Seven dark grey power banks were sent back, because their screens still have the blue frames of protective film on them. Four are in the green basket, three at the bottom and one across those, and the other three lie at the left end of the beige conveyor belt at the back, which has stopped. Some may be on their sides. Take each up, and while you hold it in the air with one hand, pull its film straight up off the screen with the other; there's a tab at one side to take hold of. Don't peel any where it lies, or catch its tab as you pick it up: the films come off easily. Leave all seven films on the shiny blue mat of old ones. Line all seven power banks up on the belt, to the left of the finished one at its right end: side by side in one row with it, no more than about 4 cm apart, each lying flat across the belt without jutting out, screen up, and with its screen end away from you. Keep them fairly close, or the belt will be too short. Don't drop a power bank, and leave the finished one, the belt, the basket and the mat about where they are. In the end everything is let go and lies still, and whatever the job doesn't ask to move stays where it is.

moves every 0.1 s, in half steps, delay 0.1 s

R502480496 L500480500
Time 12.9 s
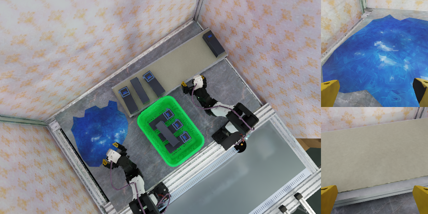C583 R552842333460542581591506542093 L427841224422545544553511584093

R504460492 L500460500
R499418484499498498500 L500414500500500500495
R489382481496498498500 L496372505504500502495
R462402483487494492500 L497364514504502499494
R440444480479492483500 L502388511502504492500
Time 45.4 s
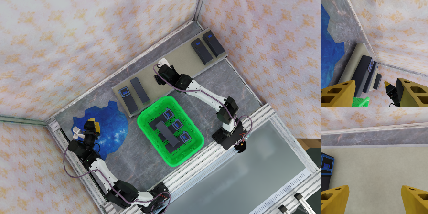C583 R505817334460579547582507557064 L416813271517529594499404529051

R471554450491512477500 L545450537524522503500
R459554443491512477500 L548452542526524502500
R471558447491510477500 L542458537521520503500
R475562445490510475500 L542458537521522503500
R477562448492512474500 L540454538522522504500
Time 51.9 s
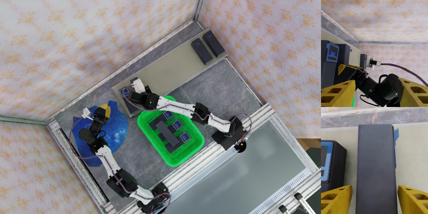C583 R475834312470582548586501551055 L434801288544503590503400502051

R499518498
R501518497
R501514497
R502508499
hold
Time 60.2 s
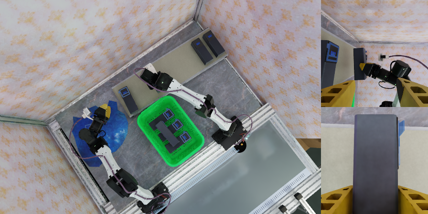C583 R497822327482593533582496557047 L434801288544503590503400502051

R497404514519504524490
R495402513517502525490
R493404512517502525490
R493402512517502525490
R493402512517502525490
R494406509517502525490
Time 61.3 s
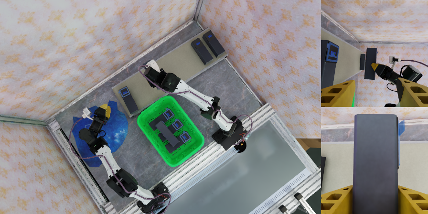C583 R497808329472587541583501555047 L434801288544503590503400502051

R493524500
R493524500
R493518500
R493514500
R493514500
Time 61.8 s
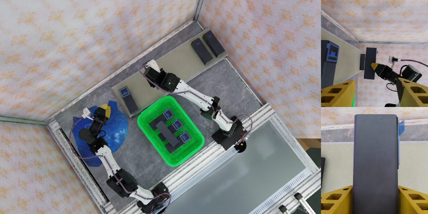C583 R497808329472587541584501555047 L434801288544503590503400502051

R494514499
R496514501
R497514499
R499514498
R499514498
R496530498498498497490
R496544498
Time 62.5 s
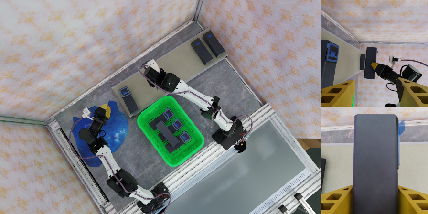C583 R497809329472586542584501555047 L434801288544503590503400502051

R497568495497496495490
R498570494
R498534494
R493514497503496508490
R487496499506494513490
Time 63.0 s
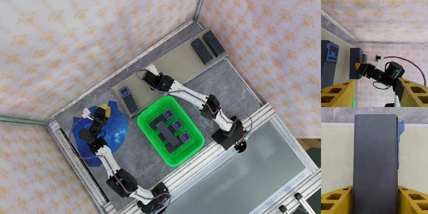C583 R498829328480591537583496555047 L434801288544503590503400502051

R487496502509494513490
R493486497507494510490
R500480493504494507490
R500480493504494507490
R498488494503494505490
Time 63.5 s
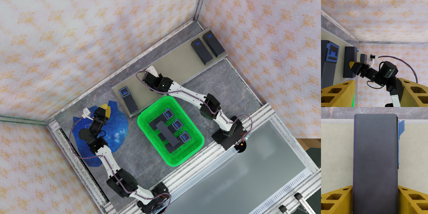C583 R496836329477590538583498555047 L434801288544503590503400502051

R498494494502494503490
R498492494502494503490
R498498494502494503490
R498502494501494502490
R498506494501494502490
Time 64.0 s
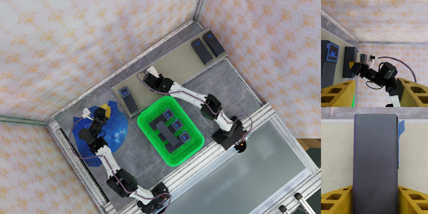C583 R497836329475589539583499555047 L434801288544503590503400502051

R498510494501494502490
R497516492500494500490
R498514494
R498514494
R498514494499496498540
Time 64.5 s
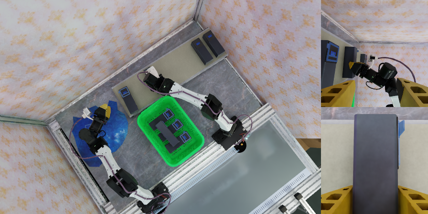C583 R497836329474588539583499556047 L434801288544503590503400502051

R498514494499496498540
R502516492499494498534
R528542474488494482500
R542566466484494472500
R547576466481494469500
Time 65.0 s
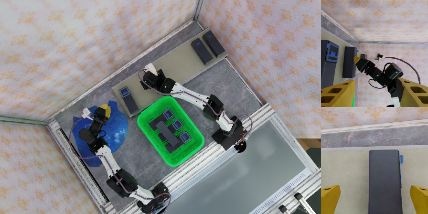C583 R490829332463580547583506555086 L434801288544503590503400502051

R545572467481496469500
R539556471483496475500
R532546476485496478500
R525542480488498482500
R520536484490498485500
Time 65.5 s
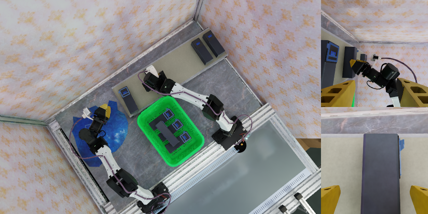C583 R494833330468585543582502557086 L434801288544503590503400502051

R515530490492500488500
R508522494496500493500
R503514498
hold
hold
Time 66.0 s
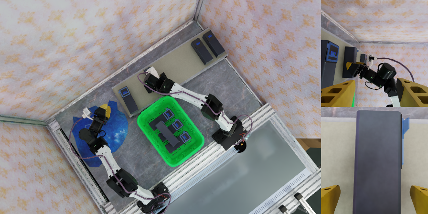C583 R497837328473588539582500557086 L434801288544503590503400502051

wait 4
R490494500
R482492495
R476486492499504503500
R467476491500508507500
R468466488501508509500
R474462486502506506500
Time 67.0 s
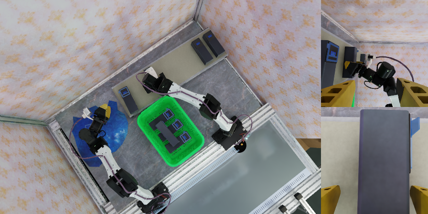C583 R494838328474588538582500557086 L434801288544503590503400502051

R479462487502506503500
R480466489
R479468487
R474462484
R465458478503502505500
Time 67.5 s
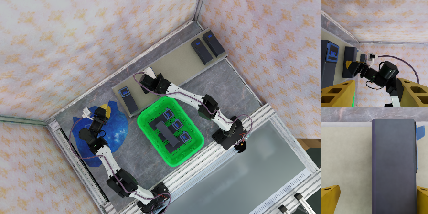C583 R492836327475589538584500555086 L434801288544503590503400502051

R459454472504500507500
R451450468505498511500
R443448462505498514500
R436448459504496517500
R431450455504496517500
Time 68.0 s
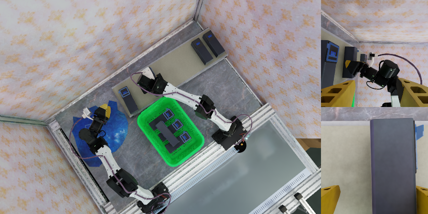C583 R491835327481590539585495553087 L434801288544503590503400502051

R426456451503496519500
R422460449502496521500
R419470449500494522500
R421482447499494520500
R449486464498496516500
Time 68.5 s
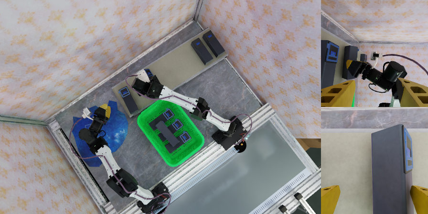C583 R483831322478588541584496554087 L434801288544503590503400502051

R485486486497502509500
R517482508499504506493
R527480515499506506493
R500500500500500500500
R500500500
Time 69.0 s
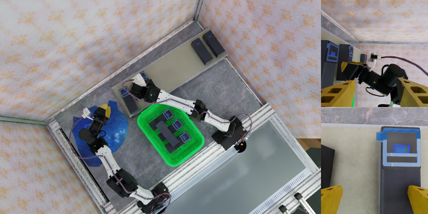C583 R479833318475588540582498557080 L434801288544503590503400502051

hold
hold
hold
R508490504
R513478508
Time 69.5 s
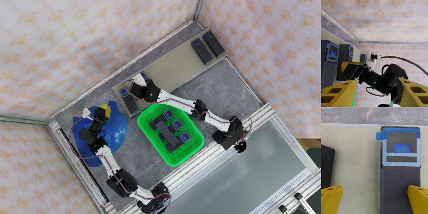C583 R479833317475588540582498557080 L434801288544503590503400502051

R523478513501502502500
R530480519
R536480521501504504500
R537478526501504504500
R541480528499506503500
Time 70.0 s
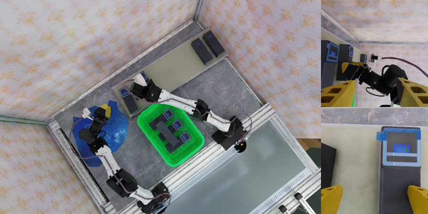C583 R479833317471588539581501559080 L434801288544503590503400502051

R542482530502508499500
R546482532503508498500
R551484536502510496500
R554484536502510496500
R552484537503510493500
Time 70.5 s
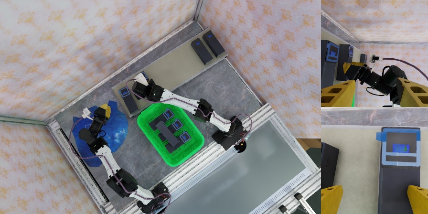C583 R480832318468587537580505559080 L434801288544503590503400502051

R548486535504510492500
R547486533504510492500
R546486532506510491500
R546486532506510491500
R542486530506510491500
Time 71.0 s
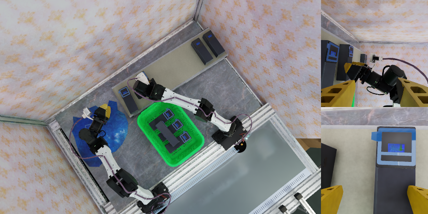C583 R482832319468587537581505558079 L434801288544503590503400502051

R527486518507506496500
R495474496505500504500
R484470487506496508500
R483470490506498508500
R486472493504498507500
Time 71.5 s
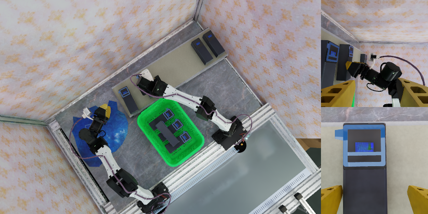C583 R489834324476589539584499554080 L434801288544503590503400502051

R488474493503498508500
R488478493502498506500
R487486495500498507500
R487500495
R488510493
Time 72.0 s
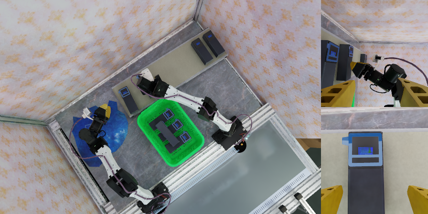C583 R489829324475587542584499554080 L434801288544503590503400502051

R488512493
R488512493
R489510495
R491510497
R493510500
R494510502
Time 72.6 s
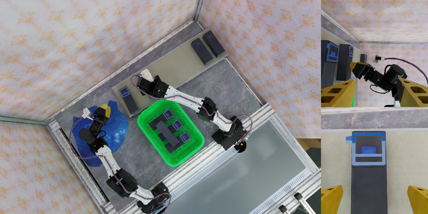C583 R488829323473587541584500555080 L434801288544503590503400502051

R496510501
R498510501
R499510503
R499510503
R497520499498500497500
R493530497
R492540498
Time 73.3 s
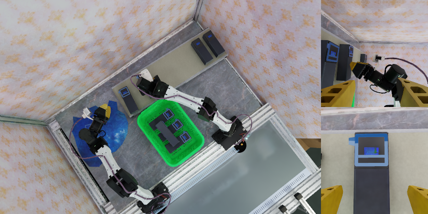C583 R487830323472587540584501555080 L434801288544503590503400502051

R492544498
R494536499
R499538498497500495492
R502540496497500492492
R503544498497500492495
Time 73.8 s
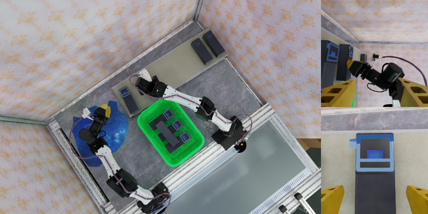C583 R485833324472587540583502555072 L434801288544503590503400502051

R503542498498500494500
R503538498498500497494
R506540498497500495494
R508538497498500494500
R509532499498500494500
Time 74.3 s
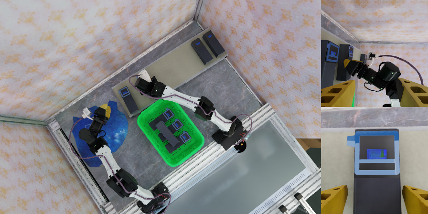C583 R484836324471587540583502555067 L434801288544503590503400502051

R511532498497500492500
R512530497497500492500
R512530497497500492500
R512530497497500492500
R511526498497500492500
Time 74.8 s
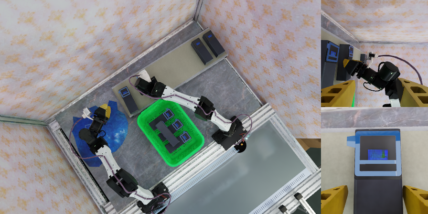C583 R484837324471587540583502555067 L434801288544503590503400502051

R509518499
R506510498
R504502499
hold
R503496501
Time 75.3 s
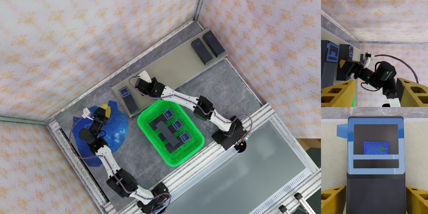C583 R485840323474588539583501555067 L434801288544503590503400502051

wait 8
R503498501500500500460 L512498511
R501498502500500500460 L526498521500502500500
R500482500500500500460 L539498529
R500468500500500500460 L546498536500506500500
R500438500500498500460 L546498539
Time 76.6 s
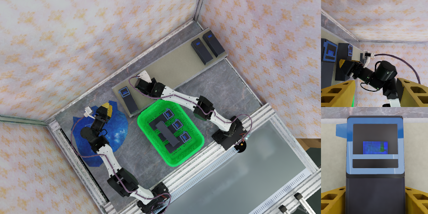C583 R485840323474588539583500555055 L438801290545503589503400502051

R499410503 L540498538500504500500
R503396505501488504490 L533498538
R510384508503478508490 L531498539500502500500
R511372509505472511490 L530498537
R507356510508466516490 L530496537499502498500
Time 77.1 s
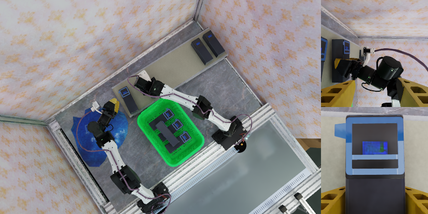C583 R487839323478591534580497560055 L447801296549504587503400502051

R503358505508474519490 L519498528
R505346504509474520490 L519498528
R503346501510480522490 L509500520
R502348499510486522490 L504498517
R496350498512490525490 L502498513
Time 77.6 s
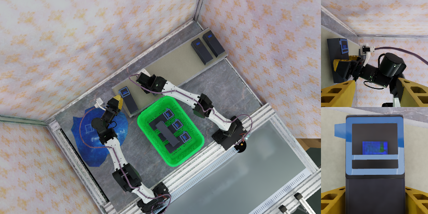C583 R489838325476593527571498570055 L451801300550504586504400502051

R497350499514494524490 L498496511
R495352503515496526490 L500496510
R495352503514498527490 L500496510
R493356504515500529490 L501498509
R489344512517492532490 L512500514499502498500
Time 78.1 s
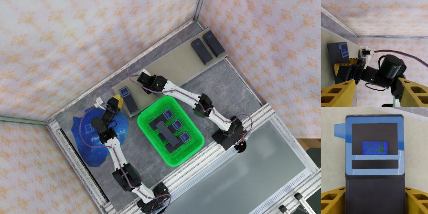C583 R491837323480595524569497572055 L451801301549504587503400502051

R479350519519492535490 L512502511
R476350526518486536490 L520502515
R480358528516480535490 L524500518500504500500
R486366512513476530490 L526498521
R489370495514474527490 L526498521
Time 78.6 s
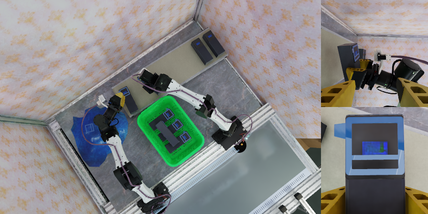C583 R492823323473594521561499579055 L455801304551504586503400503051

R483382468512480525490 L525500519500504500500
R474392450512488528490 L522500519
R466402458513494530490 L512502514
R460414462513496530490 L513502513
R462432473511500527490 L516500516500502500500
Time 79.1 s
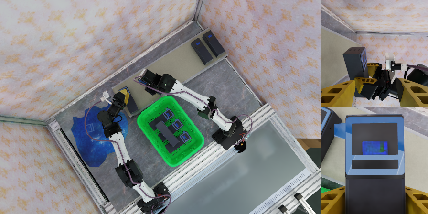C583 R494815318471594519554499584055 L460801307553504585503400503051

R470446491510504525490 L520500518
R476452504509506523490 L522500519
R476450511510508525490 L523500516500502500500
R475446512511508527490 L517500515
R473444514511508527490 L512500511
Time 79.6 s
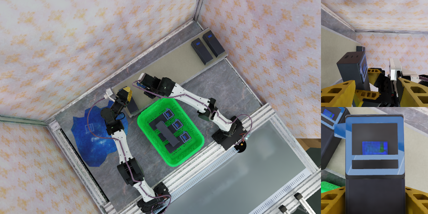C583 R493815314471594518551499586055 L464801311555504584503400503051

R473444514511508527490 L508500509501502502500
R469442514512506528490 L510500510
R469448514511504527490 L510500510
R467462515510502522490 L511500509
R467482515508502516490 L512500507
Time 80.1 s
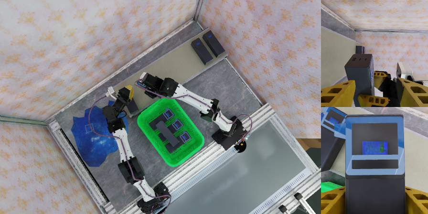C583 R494809314466592520554501584055 L466801313555504583503400503051

R469498514505500511490 L506500505
R473504511504500507490
R478506507503498505490
R483508507
R486510505
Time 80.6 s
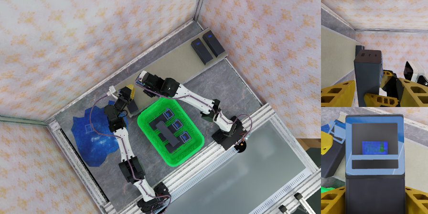C583 R491806315462589523555501584055 L468801314555504583503400503051

R489512502
R493514500
R496514501
R496514501
R497514502
R497514502
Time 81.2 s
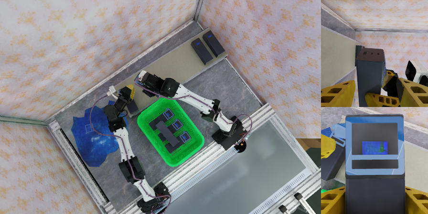C583 R490806315460589524554502584055 L468802314555504583503400503051

R497512502
R498506501
hold
R500494500
R500492500
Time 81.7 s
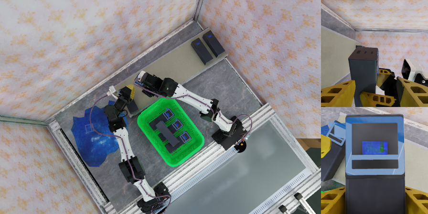C583 R490809316462589523554501584055 L468802314555504583503400503051

R500492500
R500494500 L504494507
R502494499 L511490512
R502496499 L512490511
L516496513
L516502513
L513504515
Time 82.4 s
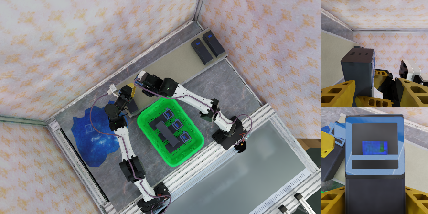C583 R490808316461589524554501584055 L469799316556503583504400500051

L512506514495500496500
L512506514495500496500
L512508514493500497500
L510508510493500497500
L506508505495500496500
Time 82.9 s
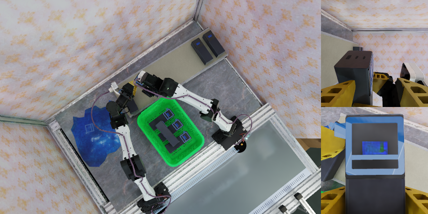C583 R490808316461589524554501584055 L471799319556503583504400500051

L504508502
L501508502
L501508502
L501506502
L503504501
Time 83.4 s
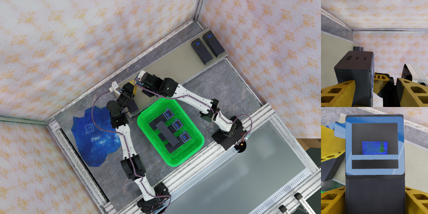C583 R490808316461589524554501584055 L471799319556503583504400501051

hold
hold
L502502499
L500502500
hold
hold
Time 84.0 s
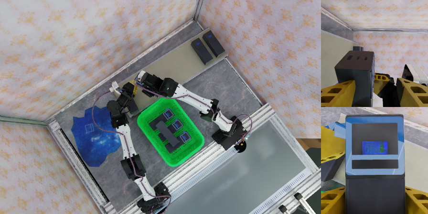C583 R490808316461589524554501584055 L472799319556503583503400502051

hold
hold
L497500499
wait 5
L498498501500500500460
L498498501500500500460
L499496498500500500467
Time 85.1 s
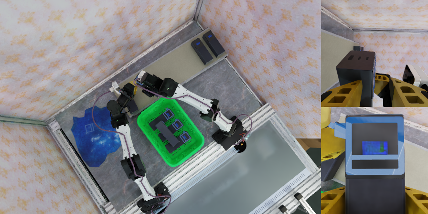C583 R490808316461589524554501584055 L472800319556504583503400503023

L499494498501500502487
L499492498
L499496498
L500496500
L502496499
L502482499
L501470497
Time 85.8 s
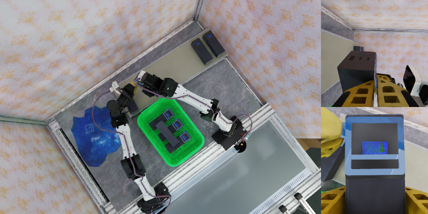C583 R490808316461589524554501584055 L472800319556504583503400503001

L501454497
L501440497
L502434496507500503500
L502428496509500503500
L501432494513500505500
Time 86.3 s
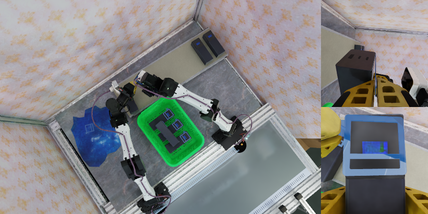C583 R490808316461589524554501584055 L472799320556508582500400509001

L503434493514500507500
L503434493517500508500
L504436495517500508500
L503436493519500506500
L503436493520500508500
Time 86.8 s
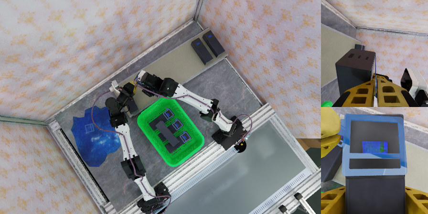C583 R490808316461589524554501584055 L472799320556509582500401511001

L503436493520500508500
L504438495519500506500
L503440493517500508500
L501442494517500508500
L501446494516500506500
L502486496
L499542503488500496500
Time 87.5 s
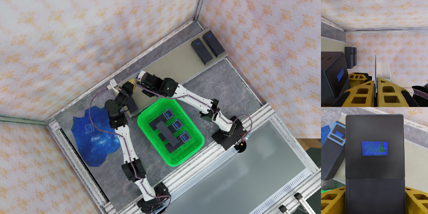C583 R490807315460589523554502584055 L472784319556500583506400497001

R501504502 L499550506486500493500
R501504502 L499548506486500493500
R501504502 L498548504486500493500
R501504502 L498546504487500495500
R501504502 L498542504487500495500
R499502503 L499534506489500495500
